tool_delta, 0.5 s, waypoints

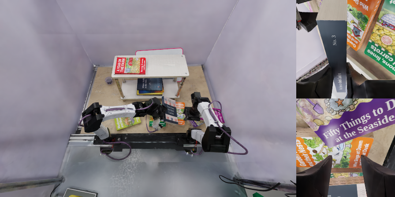R 279 878 336, 3 100 0, -9 0 -100, 49. L 113 796 352, 73 68 8, -68 73 1, 21. Camera 952, -1 87 49, 100 1 0

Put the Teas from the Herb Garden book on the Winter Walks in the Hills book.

R500500500500500500501 L498495498503498501479
